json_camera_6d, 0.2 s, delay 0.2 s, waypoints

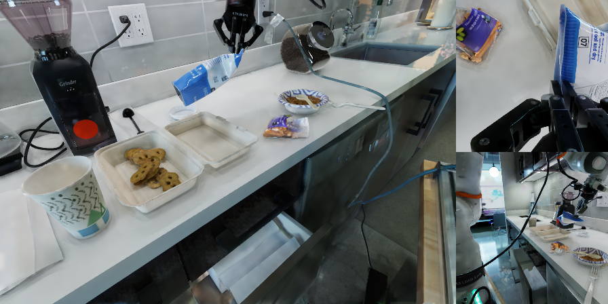R 18 -246 580, -10 97 21, -99 -6 -16, 4. Camera 303, -8 -82 -56
{"arm": {"position": [0.018, -0.246, 0.580], "rotation": [0.142, 0.219, -0.965, -0.985, -0.063, -0.159], "gripper": 0.004}}

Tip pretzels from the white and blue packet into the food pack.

{"arm": {"position": [0.039, -0.252, 0.636], "rotation": [0.260, 0.246, -0.934, -0.951, -0.104, -0.292], "gripper": 0.000}}
